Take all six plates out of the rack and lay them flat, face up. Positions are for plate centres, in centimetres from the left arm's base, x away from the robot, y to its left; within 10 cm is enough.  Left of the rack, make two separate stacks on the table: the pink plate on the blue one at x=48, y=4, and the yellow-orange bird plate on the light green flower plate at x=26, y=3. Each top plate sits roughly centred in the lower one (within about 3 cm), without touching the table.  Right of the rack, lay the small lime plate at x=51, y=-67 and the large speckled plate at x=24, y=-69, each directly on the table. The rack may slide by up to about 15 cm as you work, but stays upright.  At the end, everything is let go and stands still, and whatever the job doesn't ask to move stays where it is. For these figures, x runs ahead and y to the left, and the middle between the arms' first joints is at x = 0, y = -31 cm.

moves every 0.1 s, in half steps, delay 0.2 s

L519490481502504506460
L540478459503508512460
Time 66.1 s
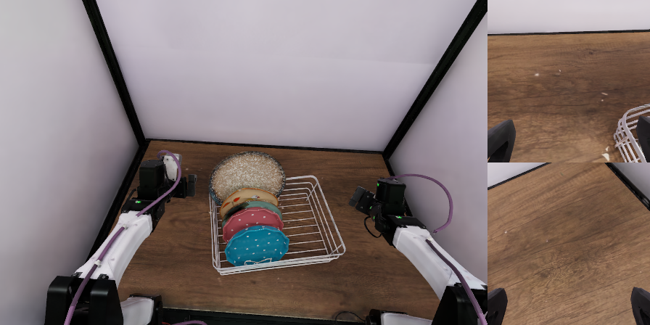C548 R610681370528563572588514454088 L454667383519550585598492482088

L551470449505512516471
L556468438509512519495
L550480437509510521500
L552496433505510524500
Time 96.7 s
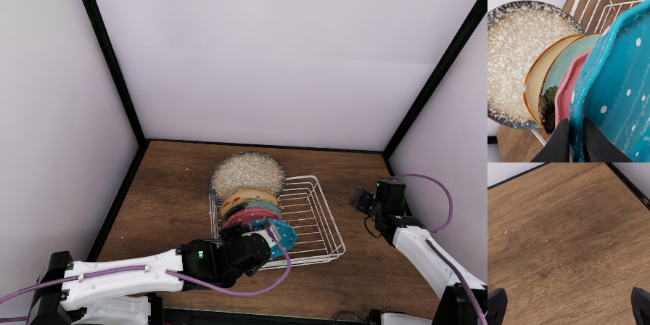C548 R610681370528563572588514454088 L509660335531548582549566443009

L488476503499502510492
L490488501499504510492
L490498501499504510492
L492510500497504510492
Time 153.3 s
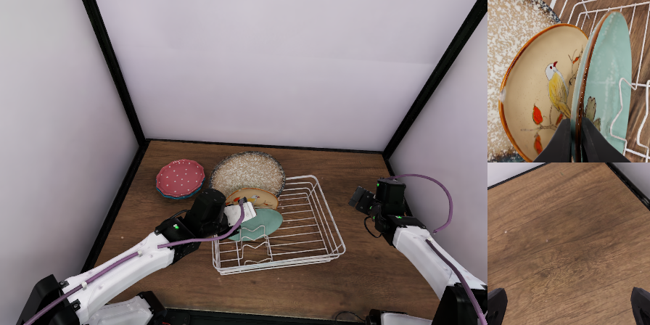C548 R610681370528563572588514454088 L502671351556557560541544420007

L504442500512506495494
L504442500512506495494
L506444500512506495494
L506444500512506495494
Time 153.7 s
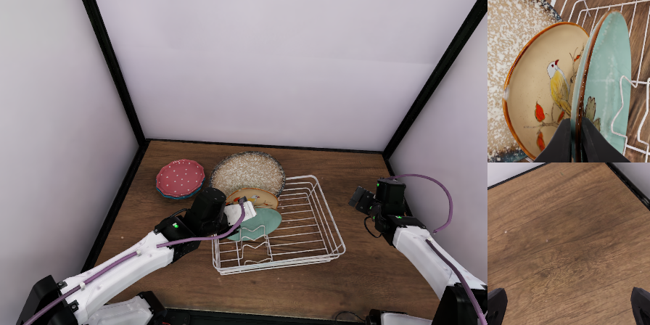C548 R610681370528563572588514454088 L502670351555558560541544420007

L506446500512506493494
L508450503511504491494
L512454503511504489494
L514460507511502489494
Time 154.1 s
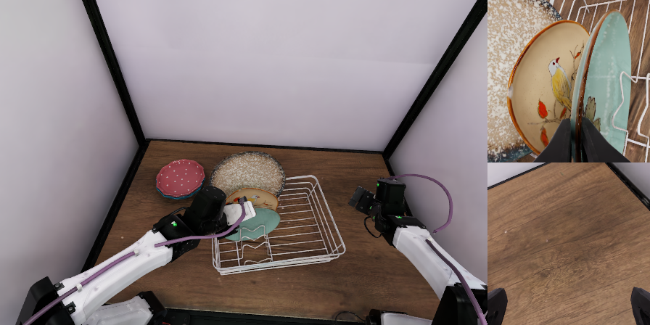C548 R610681370528563572588514454088 L501668350554559560538546420007

L512470507509502489494
L510480507507502492494
L510484507505502492494
L510486505506502494494
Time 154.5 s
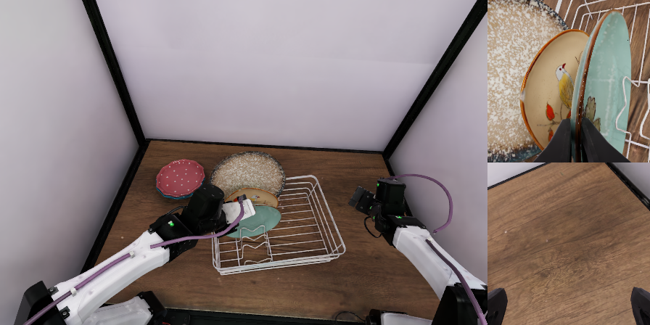C548 R610681370528563572588514454088 L501665350555557561539547421007

L508490503504502496494
L504496502
hold
hold
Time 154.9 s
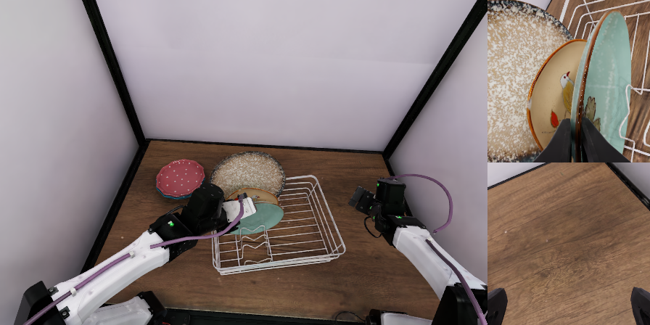C548 R610681370528563572588514454088 L502663351557554562539548422007

L498504500
L498504500
L500504500
L500504498
L500504498
L498504500
L498504500
L498492502
L498478504
L498462508
L497454508
L495456510
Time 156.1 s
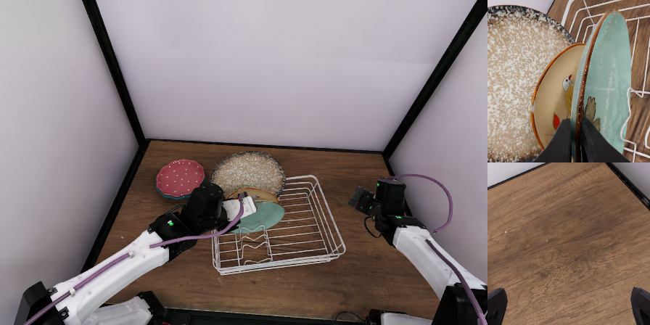C548 R610681370528563572588514454088 L503661351558552562540549422007

L493464510492498506494
L493470510491498509494
L493472508489500509494
L478472505480492499494
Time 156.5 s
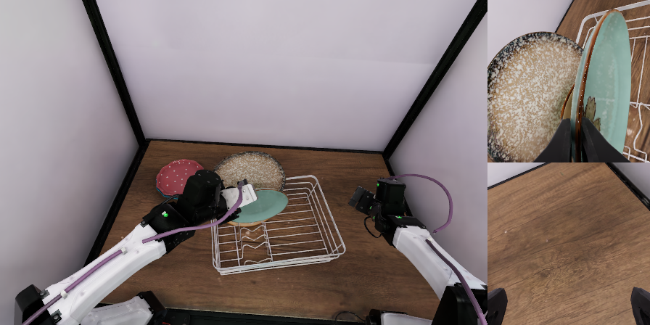C548 R610681370528563572588514454088 L503649353559548564541550424007

L464472500471484492494
L441486492461476484494
L429502484453472479494
L418522475448472477494
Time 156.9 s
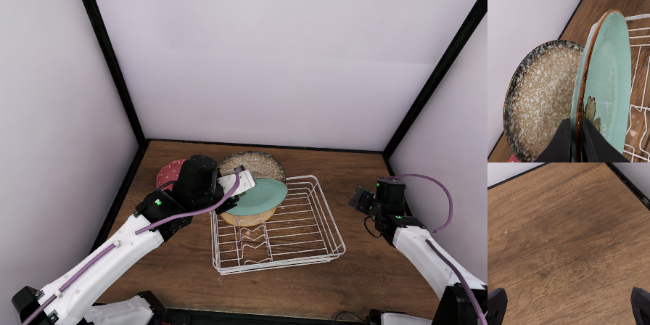C548 R610681370528563572588514454088 L501640355558549565545546424007

L412528465446472473494
L415528459448474469494
L421530457448476465494
L429538458447478461494
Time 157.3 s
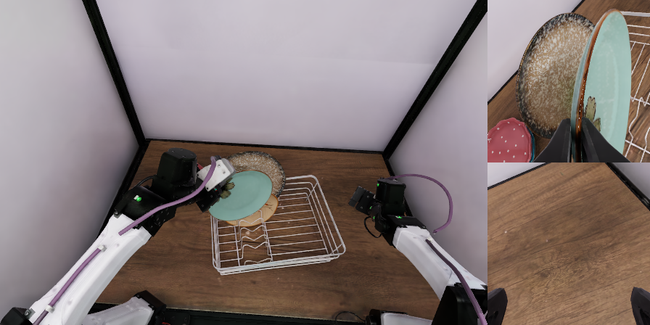C548 R610681370528563572588514454088 L488640356553554565562527426007

L435550458445480459494
L441560458445482455494
L447570457445484453494
L451572457447484449494
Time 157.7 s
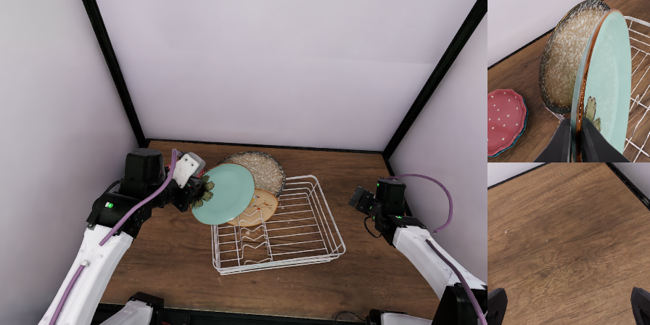C548 R610681370528563572588514454088 L473639354552554567576506436007

L457568457451484447494
L457564459454484445494
L457560459456482443494
L455560459458480440494
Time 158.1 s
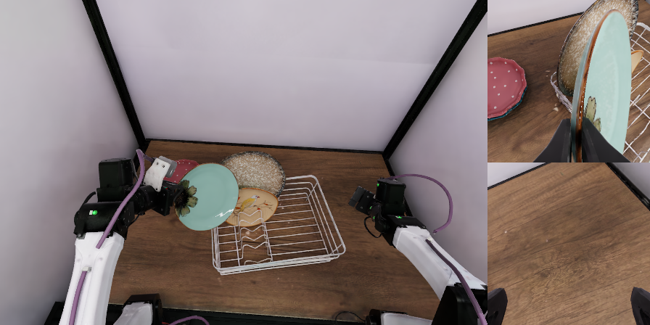C548 R610681370528563572588514454088 L459644353550554568585484450007

L457562459460478438494
L461568460462478436494
L466574462464480434494
L492562466468490442494
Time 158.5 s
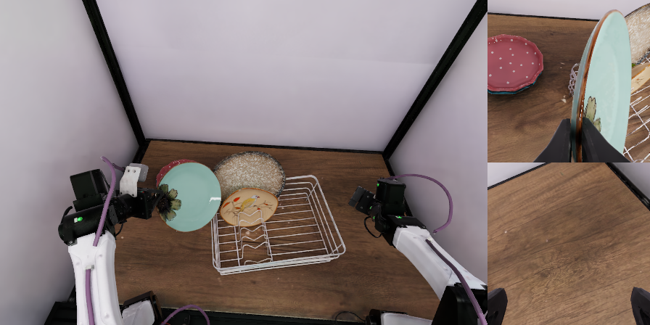C548 R610681370528563572588514454088 L445649352544552573589467469007

L498568468470492440494
L500572470472490438494
L506566470476492439494
L500576472474488439494
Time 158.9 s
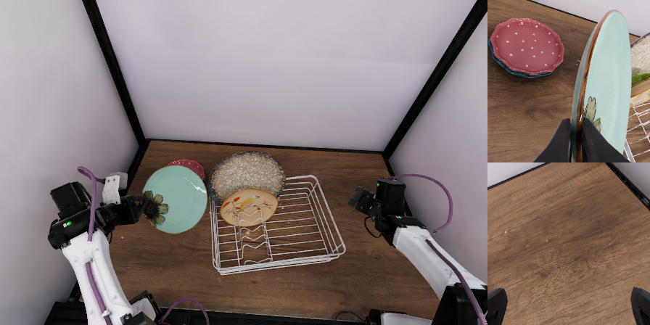C548 R610681370528563572588514454088 L434656350539552576588455485007

L505578476478488439494
L506578476480488439494
L507586478480486437494
L511586479480484435494
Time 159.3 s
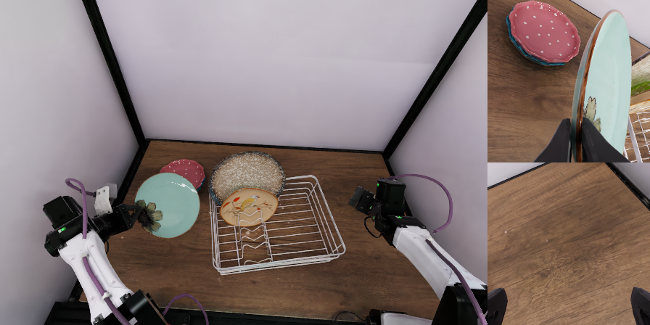C548 R610681370528563572588514454088 L427666349536554576584445500007

L513590481482484433494
L525564482486490439494
L527564482488490439494
L529566482488488439494
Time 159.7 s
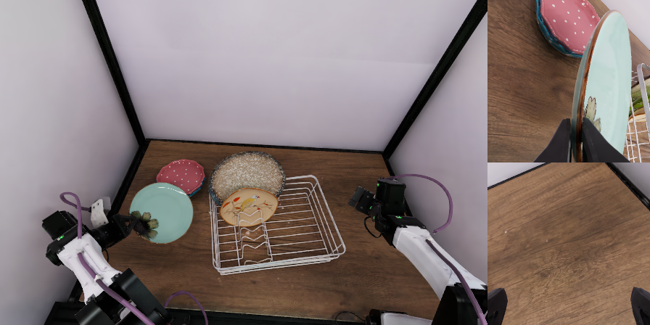C548 R610681370528563572588514454088 L420679348533556576577437513007

L527586478486484435494
L537572478486488437494
L539570480488488439494
L539566482490488440494
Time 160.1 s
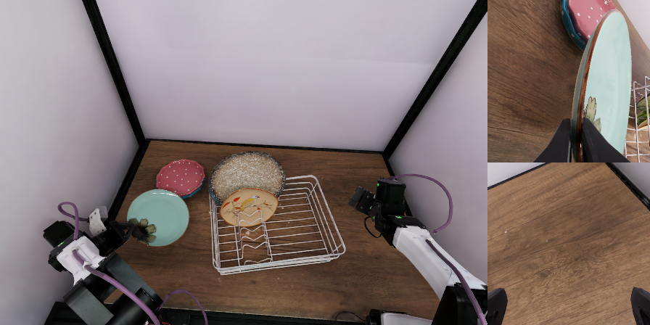C548 R610681370528563572588514454088 L416690347532557576569431523007

L539570480490488440494
L545568477488488441494
L549556479491490444494
L551546481493492446494
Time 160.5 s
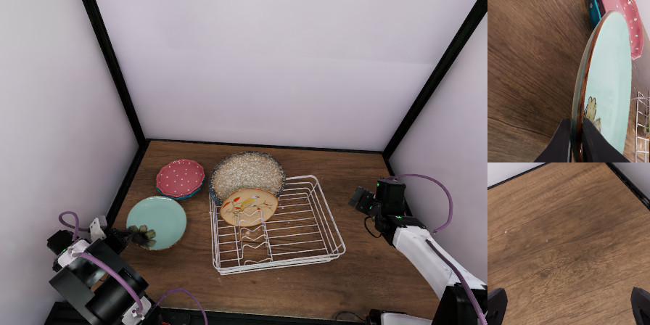C548 R610681370528563572588514454088 L413700347531558575562427530007

L555540479493492446494
L559536476495494448494
L565530476495496450494
L567526476495498450494
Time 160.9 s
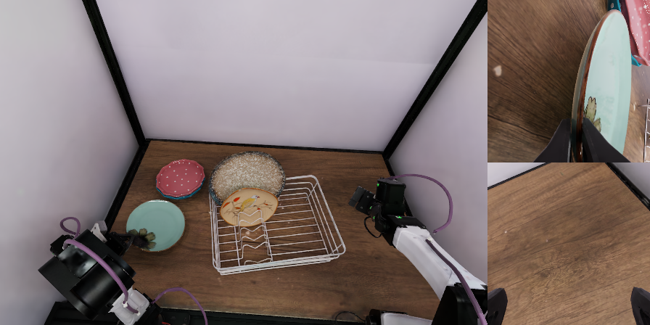C548 R610681370528563572588514454088 L411707347530558576557426534007

L565528474493500454494
L566532472493500454494
L566536470491500456494
L566532468491500458494
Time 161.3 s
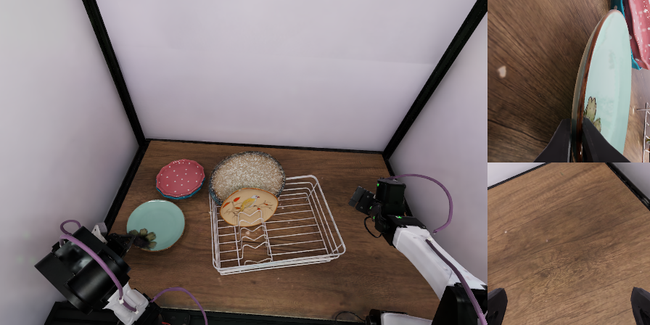C548 R610681370528563572588514454088 L411709348531556577554423534007

L564528466490500461494
L564526466488502463494
L564526466488502463494
L564526466488502463494
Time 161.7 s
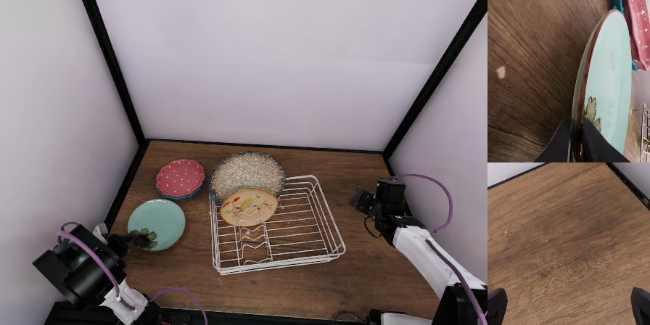C548 R610681370528563572588514454088 L411710349532553578552421533007

L564526466486502463494
L560522466486502465494
L548514473488502471494
L537506480491502477494
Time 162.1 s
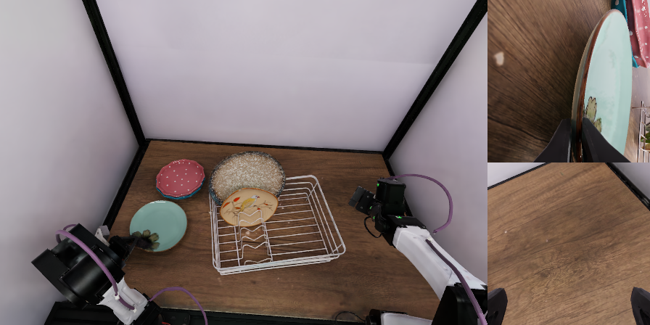C548 R610681370528563572588514454088 L414712347534553578548419534007

L527502484493500482494
L521498489495500484494
L517496491497500488494
L512494495497500490494
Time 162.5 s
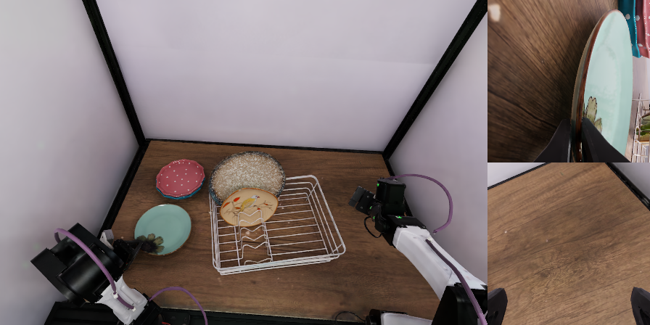C548 R610681370528563572588514454088 L417714345538553576543417536006

L508494498500500492494
L504494500
L500494502
L498496504
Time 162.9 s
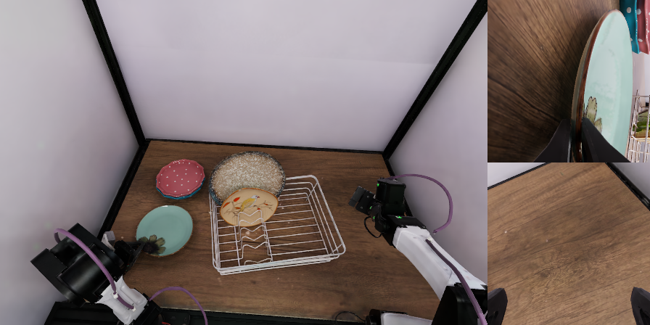C548 R610681370528563572588514454088 L419714344541553575541416537006

L496496504
L496496504
L496496504
L496496504
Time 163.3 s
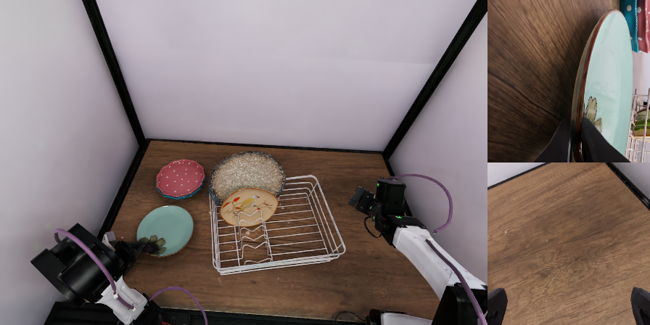C548 R610681370528563572588514454088 L419714344541552575540416537006

L496496504
L496496504
L496496504
L496494504502498500514
L498492506502498500511
L498490504500500502509
L496498498496500506500
L494502496495500510500
L494506496493500510500
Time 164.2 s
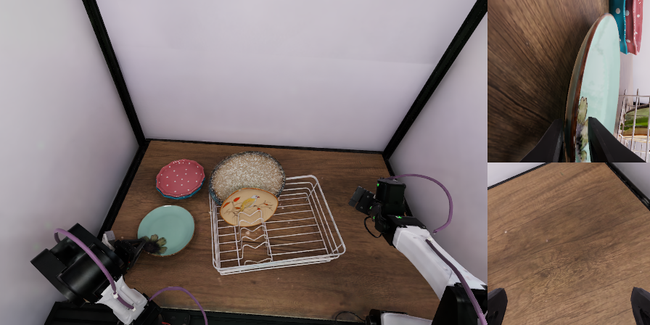C548 R610681370528563572588514454088 L420711345543548577535413535017

L494508494493500510500
L494510494493500510500
L494512494493500510500
L494512494493500510500
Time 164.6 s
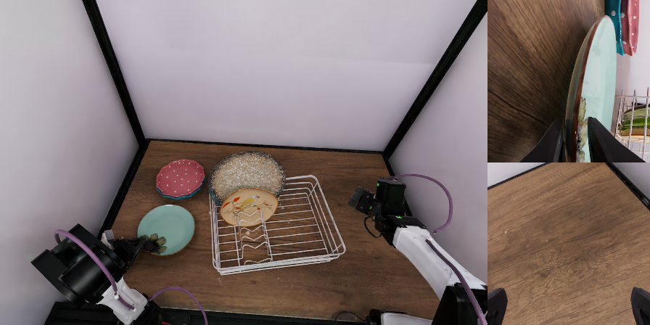C548 R610681370528563572588514454088 L420710345543547577535413534017

L494512494493500510500
L496514494493500508500
L496514494492500506500
L498512496494500504500
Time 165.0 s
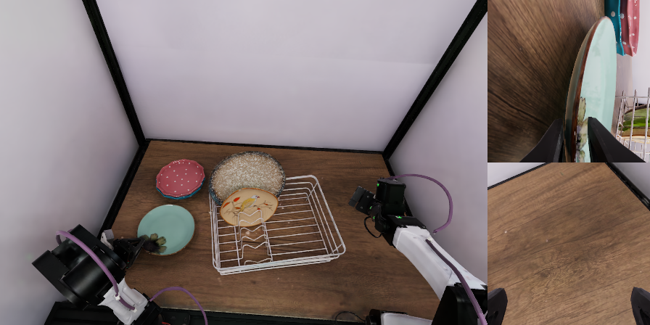C548 R610681370528563572588514454088 L419710345542549577537414535017

L500508496
L502504498
hold
hold
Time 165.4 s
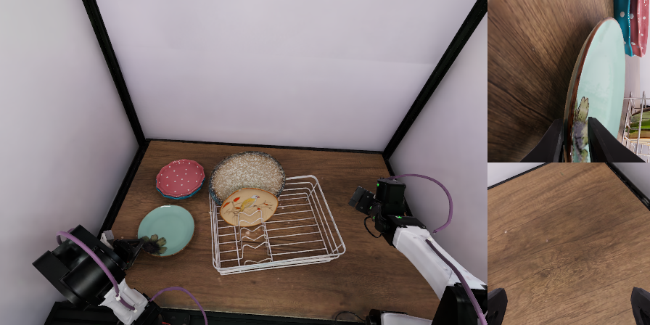C548 R610681370528563572588514454088 L419712344540552575539416538017

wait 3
L496494492
L487486485
L477476477
L468466472
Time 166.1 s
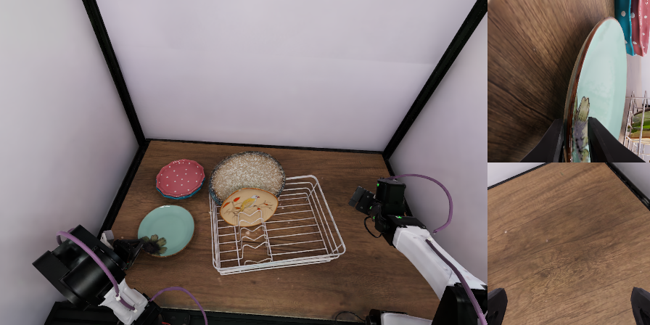C548 R610681370528563572588514454088 L418712344540552575539416537017

L476446475502502498510
L493430478500504496510
L524424493504514506520
L545422507511524517514
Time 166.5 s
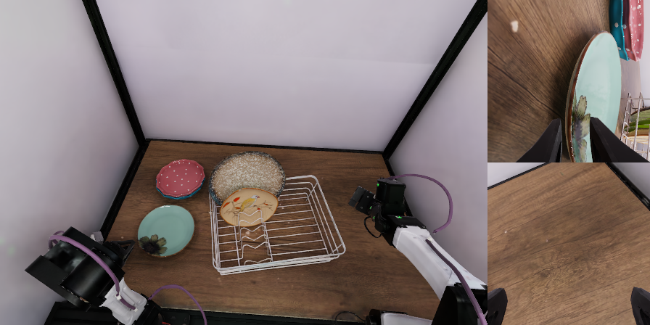C548 R610681370528563572588514454088 L412706341538552576541417537023

L561436516513530523509
L566448524516534527500
L560460528516532529500
L556466529516530531500
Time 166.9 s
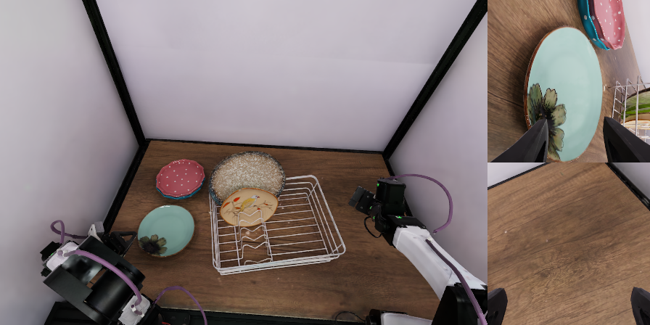C548 R610681370528563572588514454088 L418695342541552575554420527040

L554472527516530531500
L550480527516528533500
L548484525514526535500
L546486525514524537500
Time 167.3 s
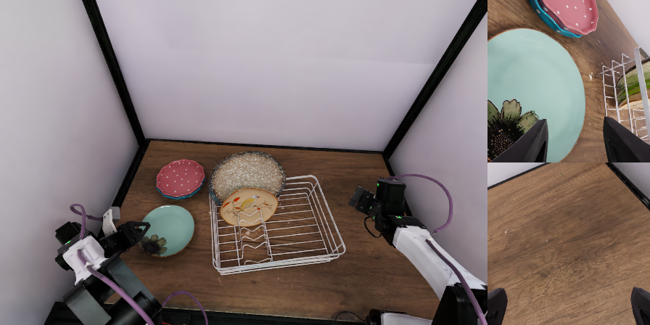C548 R610681370528563572588514454088 L428687347547551572570428505040

L546482525516522537500
L544482525516520537500
L544484527516520539500
L542482527516520539500
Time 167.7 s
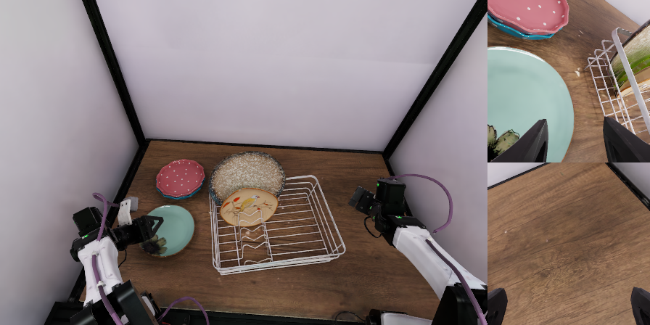C548 R610681370528563572588514454088 L439682350551552569580442484040

L542480531519518541500
L540476534523518541500
L543468539527518542500
L541460544531516542500
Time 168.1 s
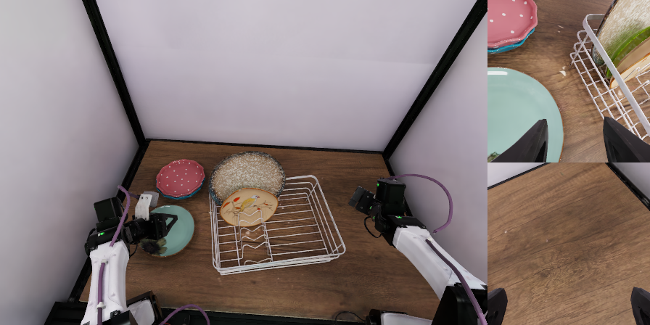C548 R610681370528563572588514454088 L450679351554555564584458465040

L543456547535516544500
L543452549537516544500
L545452547539516544500
L547450549541516544500
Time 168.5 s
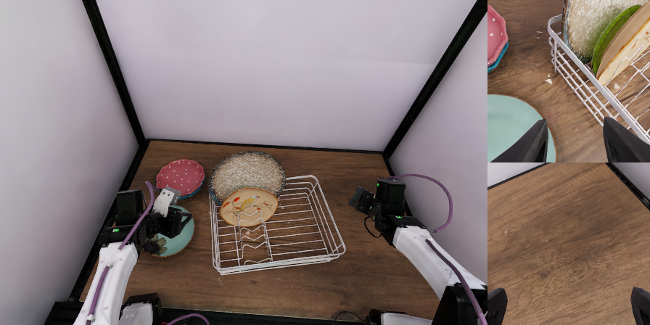C548 R610681370528563572588514454088 L461676352555558560582476448040

L551454547541516544500
L555456547539516544500
L557456547541516542500
L555454547541514540500
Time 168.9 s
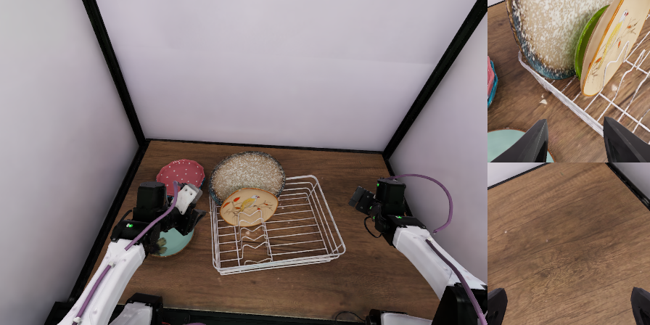C548 R610681370528563572588514454088 L472672354555559559574499433040

L533460546536506530500
L529462544534502526500
L527464542531502522500
L535462542531504522500
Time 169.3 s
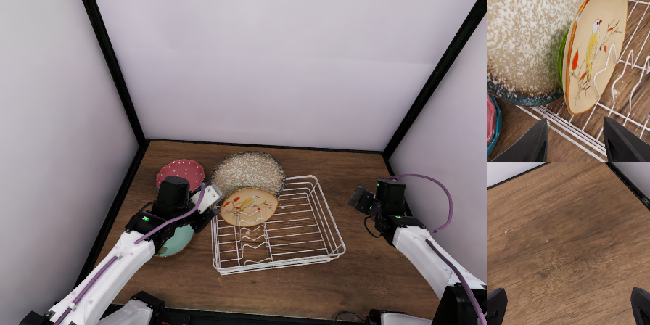C548 R610681370528563572588514454088 L482669355553561559562519424040

L533462540529504516500
L523466543527500514500
L519468543525498510500
L519470541523498509500
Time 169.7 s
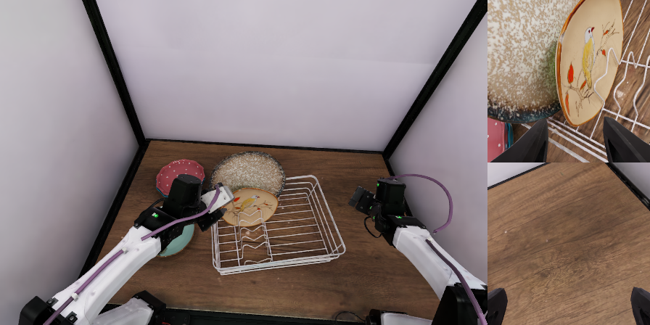C548 R610681370528563572588514454088 L488668356551562560554531422040

L521470541522498507500
L519470541522498507500
L521470541522498505500
L518470539520496505500
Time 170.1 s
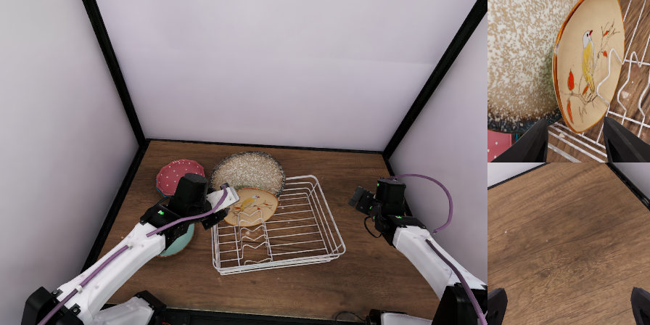C548 R610681370528563572588514454088 L490668357549563560549537421040

L514470535518496501500
L510468533518494499500
L506468534516492497500
L504468534516492497500
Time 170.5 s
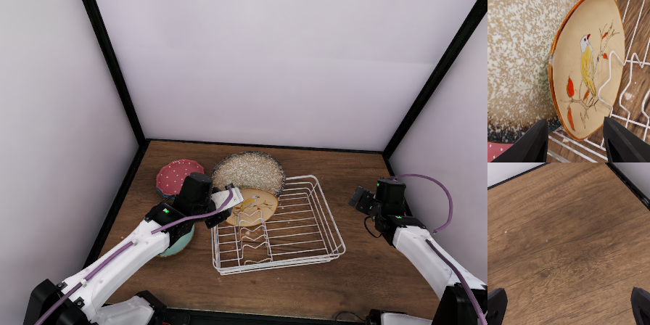C548 R610681370528563572588514454088 L492668358549563560545541421040

L506470532514492497500
L506470532514492497500
L506472528514492495500
L503480520510494495500
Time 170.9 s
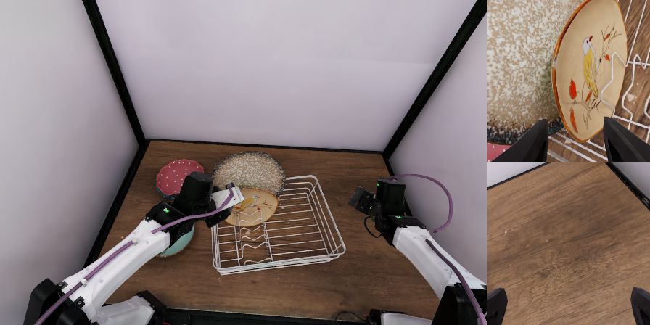C548 R610681370528563572588514454088 L492667359549562562545542422040

L501488510506496498500
L500496504
hold
hold
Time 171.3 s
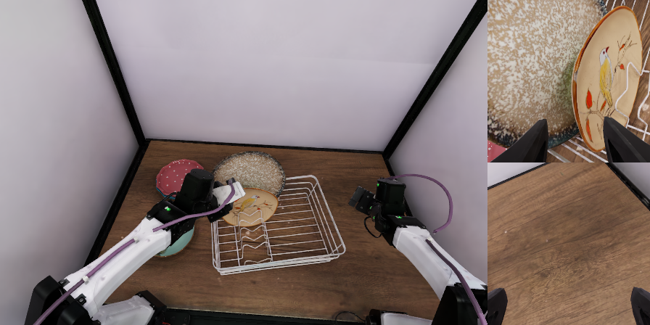C548 R610681370528563572588514454088 L493664362548558566548546425040

hold
hold
L509512509498502498500
L517520521
L517520521
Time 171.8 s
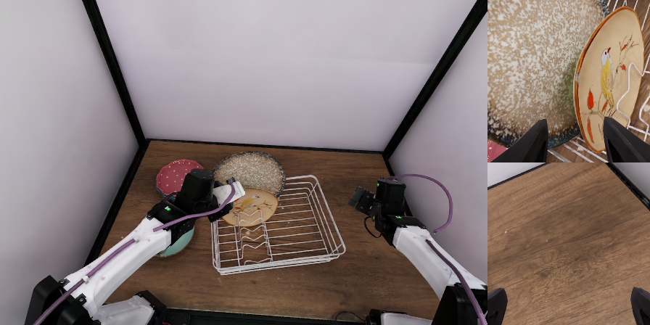C548 R610681370528563572588514454088 L493664362547558567548546426040

L517518521
L517508519
L517506519
L517510517502504498491
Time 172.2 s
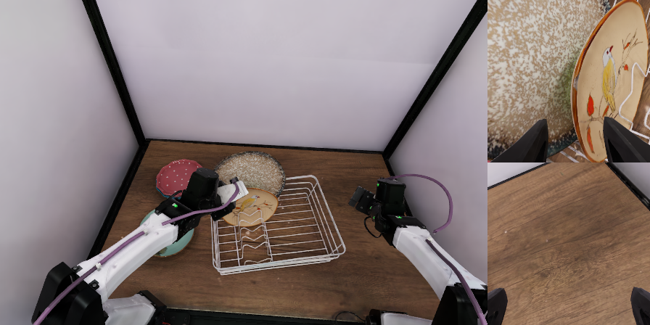C548 R610681370528563572588514454088 L495668365547559566548545425040

L515508513502502498491
L513506511502502498494
L510502507
L510506507502502498491
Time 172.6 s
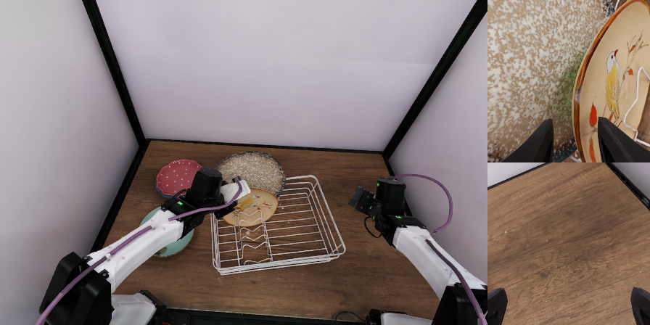C548 R610681370528563572588514454088 L497671368547559566548545425031

L510508507502502498491
L510508505502502498494
L506506504500502500495
L502504500500502500495
